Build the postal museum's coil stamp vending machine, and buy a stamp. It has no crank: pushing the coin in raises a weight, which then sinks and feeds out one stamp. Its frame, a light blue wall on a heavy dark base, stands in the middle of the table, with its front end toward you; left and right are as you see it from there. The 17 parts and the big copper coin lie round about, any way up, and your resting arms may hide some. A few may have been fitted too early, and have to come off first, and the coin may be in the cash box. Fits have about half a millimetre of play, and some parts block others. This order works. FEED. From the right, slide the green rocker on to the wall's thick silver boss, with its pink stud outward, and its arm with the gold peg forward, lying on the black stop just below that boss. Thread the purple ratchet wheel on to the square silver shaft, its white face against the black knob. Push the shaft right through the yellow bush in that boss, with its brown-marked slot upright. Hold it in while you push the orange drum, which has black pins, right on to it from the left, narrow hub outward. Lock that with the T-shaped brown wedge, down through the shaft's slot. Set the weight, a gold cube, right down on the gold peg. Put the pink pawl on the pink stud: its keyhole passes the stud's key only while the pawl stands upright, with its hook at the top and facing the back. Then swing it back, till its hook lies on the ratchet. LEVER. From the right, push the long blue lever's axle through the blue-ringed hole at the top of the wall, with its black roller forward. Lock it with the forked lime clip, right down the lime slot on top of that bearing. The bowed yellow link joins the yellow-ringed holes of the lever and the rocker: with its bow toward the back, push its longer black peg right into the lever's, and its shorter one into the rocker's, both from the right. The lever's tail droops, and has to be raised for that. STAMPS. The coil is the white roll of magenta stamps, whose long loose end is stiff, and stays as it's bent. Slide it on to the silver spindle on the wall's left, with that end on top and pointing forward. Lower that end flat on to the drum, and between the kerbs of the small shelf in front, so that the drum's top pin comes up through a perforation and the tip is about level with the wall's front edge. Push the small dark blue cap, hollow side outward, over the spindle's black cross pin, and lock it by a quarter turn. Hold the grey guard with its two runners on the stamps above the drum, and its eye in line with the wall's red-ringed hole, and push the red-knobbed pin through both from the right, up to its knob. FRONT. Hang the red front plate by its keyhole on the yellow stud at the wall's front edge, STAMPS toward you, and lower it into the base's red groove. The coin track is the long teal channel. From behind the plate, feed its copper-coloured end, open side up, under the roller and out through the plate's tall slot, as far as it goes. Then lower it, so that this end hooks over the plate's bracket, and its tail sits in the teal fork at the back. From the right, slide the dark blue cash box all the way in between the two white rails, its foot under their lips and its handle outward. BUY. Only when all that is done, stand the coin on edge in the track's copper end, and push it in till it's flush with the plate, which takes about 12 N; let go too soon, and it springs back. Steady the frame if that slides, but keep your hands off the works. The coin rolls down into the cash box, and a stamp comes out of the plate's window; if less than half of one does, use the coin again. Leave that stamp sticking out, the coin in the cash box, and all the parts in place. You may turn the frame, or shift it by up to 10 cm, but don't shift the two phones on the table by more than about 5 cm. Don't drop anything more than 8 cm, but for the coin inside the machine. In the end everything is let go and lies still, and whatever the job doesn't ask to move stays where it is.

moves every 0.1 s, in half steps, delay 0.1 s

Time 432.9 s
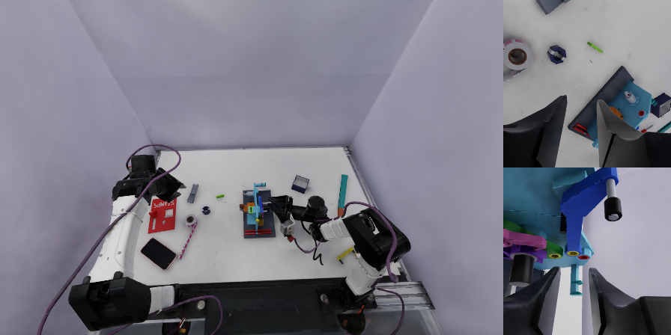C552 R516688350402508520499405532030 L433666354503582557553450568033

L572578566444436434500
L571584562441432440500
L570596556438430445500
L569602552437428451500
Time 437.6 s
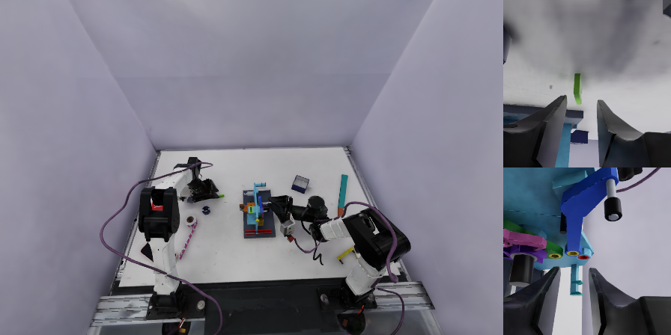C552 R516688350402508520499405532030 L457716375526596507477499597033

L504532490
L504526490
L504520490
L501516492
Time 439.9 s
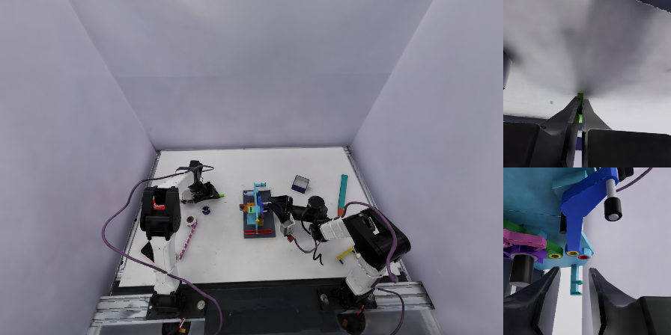C552 R516688350402508520499405532030 L457721374526596506476501597005

hold
R514504498490500500500 L499478492498500500496
R527508494480500499500 L497458483492500499496
R528496502459502502500 L492426485500510514496
R523482510443504503500 L489394492512520528496
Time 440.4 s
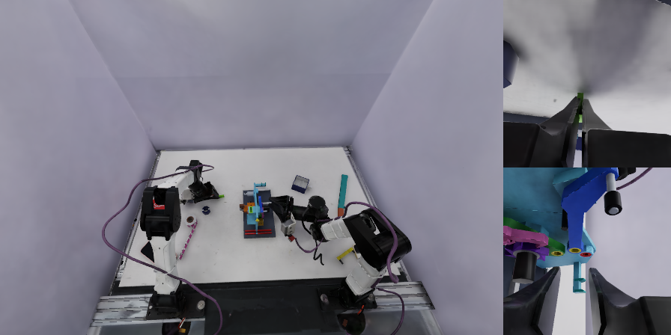C552 R518688350402509520499407536030 L457719373526597503476503597005

R508448515426506506506 L494360489527536547496
R498422522418508509506 L501330482541550561496
R498392512409510512511 L502310472550558569496
R504384499400512514507 L495306467551560575496
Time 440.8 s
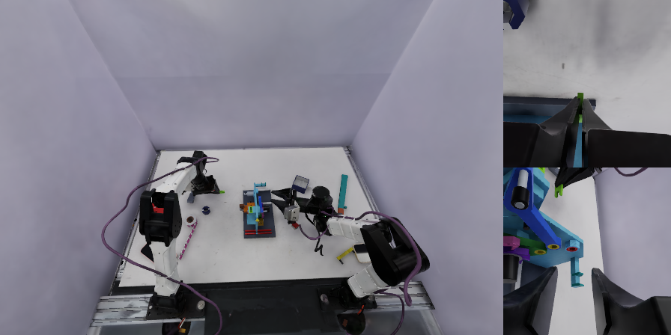C552 R519678353403510521505419559036 L460703372511599510491491599005

R510390475394512515511 L487314466552558577496
R515394460392514517507 L483322469554556580496
R517418446392514517511 L489340470556556580496
R518436440394516519507 L497348471558556578496
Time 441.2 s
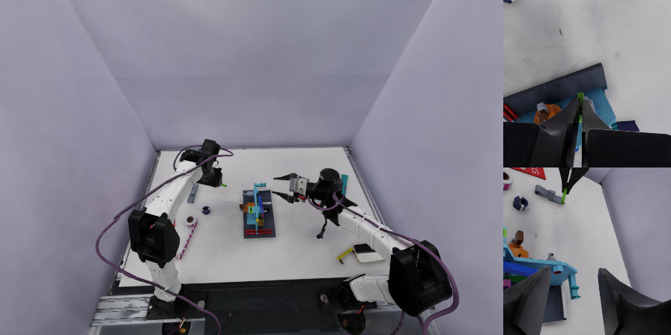C552 R519656352403509522515449585049 L465677367489593535527469591005

R517468444396516520511 L511364480561556577496
R516490450399516522507 L525380486563556575496
R513518458401516523505 L542412491561554573496
R512542461401518521500 L559430495562554571496
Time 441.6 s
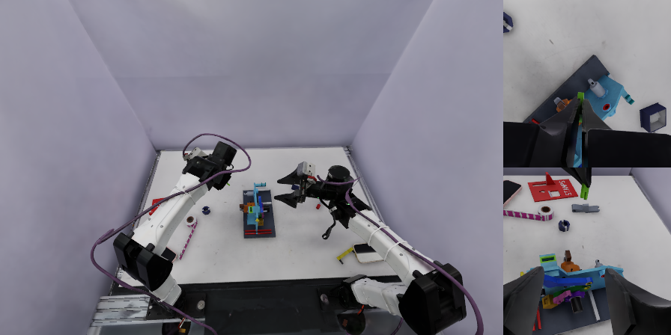C552 R521649343403509523522492597060 L472660360479576562564463567005

R512560461408516520500 L574452492562552567496
R509556467418516517500 L583462485563552563496
R510540475437514514500 L582472471563546559496
R509524481455512513500 L577474460564542553496
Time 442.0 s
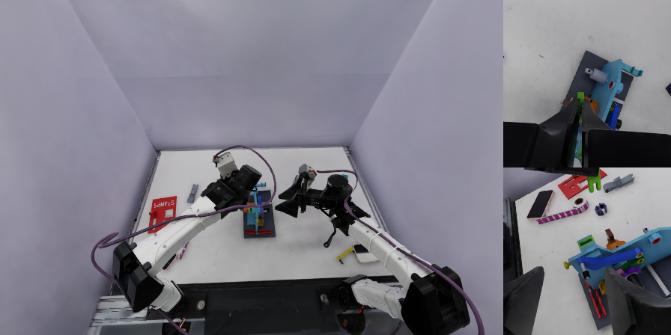C552 R522659336404514525528538588060 L488661353485556581592478532005

R507508493474508508500 L561484451558532542496
R506500499489506506500 L545494444552526531496
R505492505 L518504464540512518496
R505492507 L495516481529502511496
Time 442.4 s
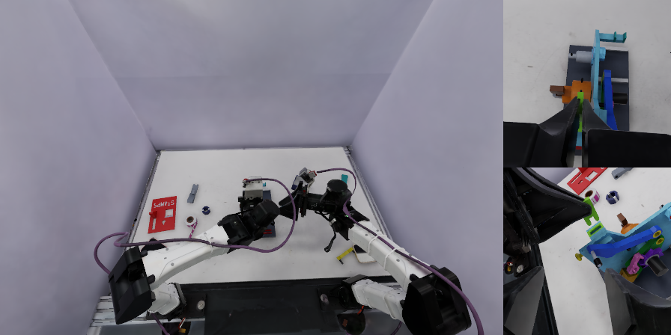C552 R523662334405514526530553579060 L501669342498539592600499503005

R505494507 L484496501522494500496
R505494505 L482480509519490495496
R505496505 L480482509515492496496
R504496503 L479482507512492498496
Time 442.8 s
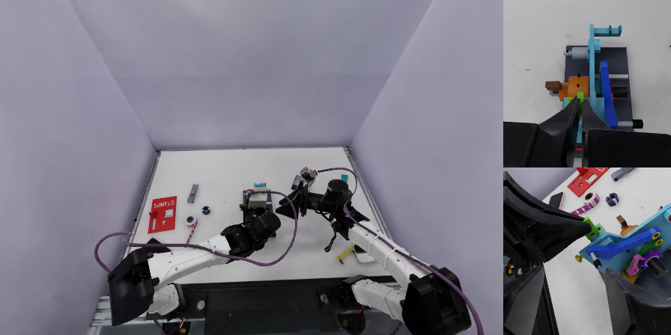C552 R523662335405514527530553579060 L502672340500533594600502500005

L479482507512492498496
L479482505511490498496
L481482505511492498496
L487482504509494497496
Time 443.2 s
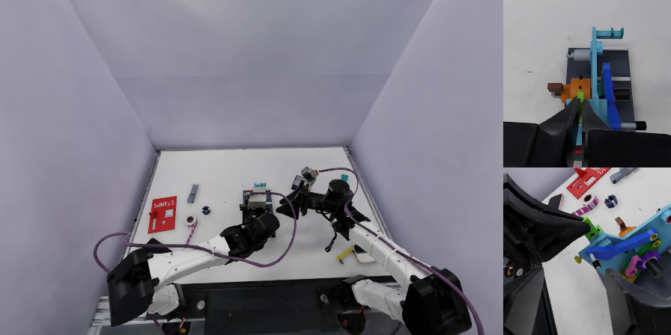C552 R523661335405513528530553579060 L501672340499531595600502501005

L491486503507496497496
L498490502
L502496500
hold
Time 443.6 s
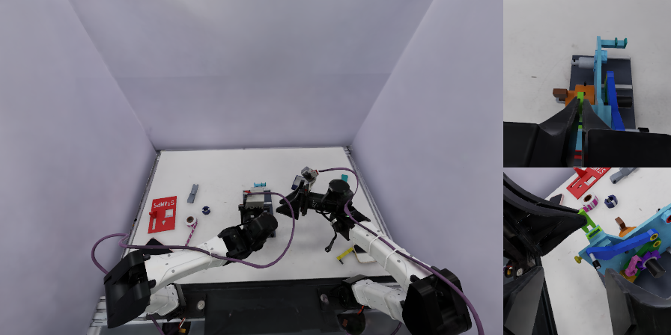C552 R523661335405513528530553579060 L500669341497527596600501503005

L502504500
hold
hold
L502504498
L502504498
L502504498
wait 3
L500506500
L500512498
L500516498
L500518498
L502514498
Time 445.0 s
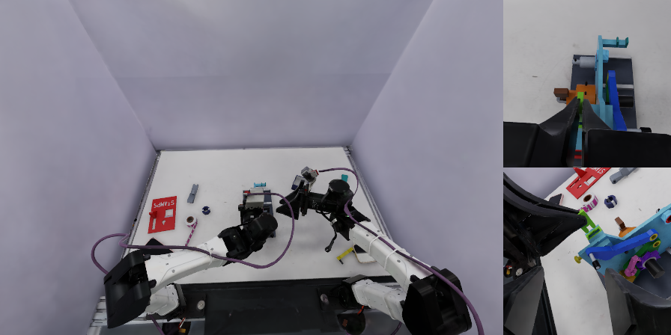C552 R523661335405513528530552580060 L499670341496527596600501503005

L504508501
L506504501
L504504503
L504504501
L504504501
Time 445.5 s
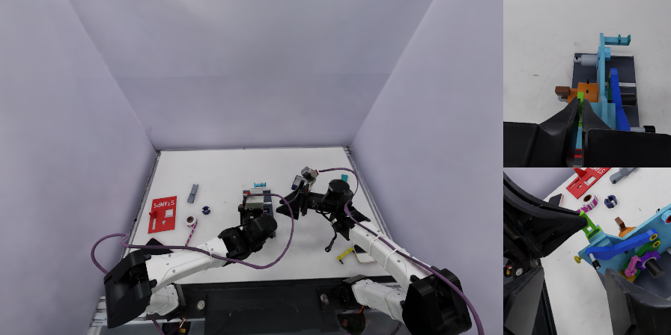C552 R523661335405513528530552580060 L499671340496528596600502503005

L506504501
L504502503
L504504501
L502504500
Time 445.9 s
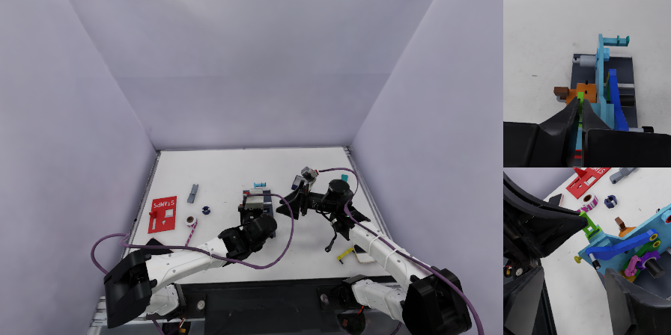C552 R523661335405513528530552580060 L499671341497527596600501503005

L502504500
L502504500
hold
hold
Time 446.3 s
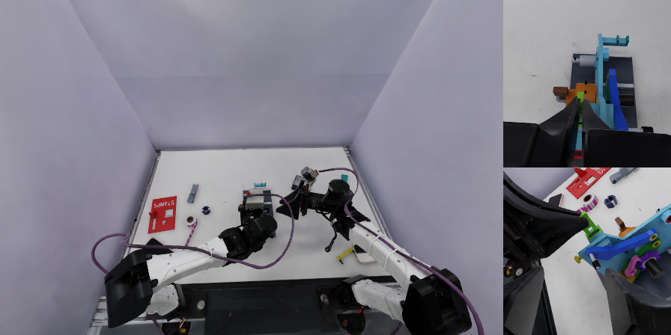C552 R523661335405513528530552580060 L499671341496527596600501503005

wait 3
L500502500
L500504500
L500506500
L500508498
L500510498
L502510500
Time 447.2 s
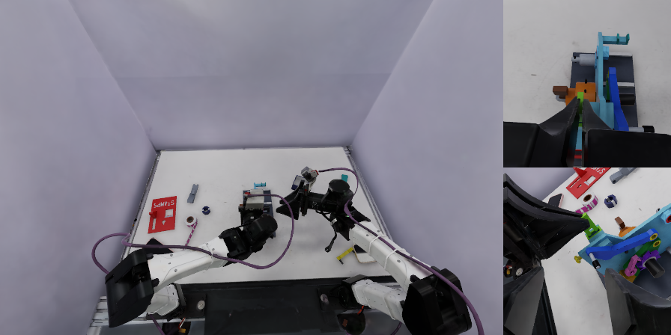C552 R523661335405513528530552580060 L499672341497528596600501503005

L502508500
L500506500
L500504498
hold
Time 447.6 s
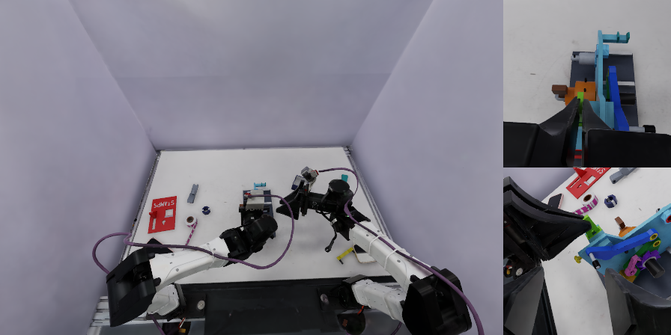C552 R523661335405513528530552580060 L499673341497528596600501503005

hold
L500506498
L500512500
L500514500
L500516500
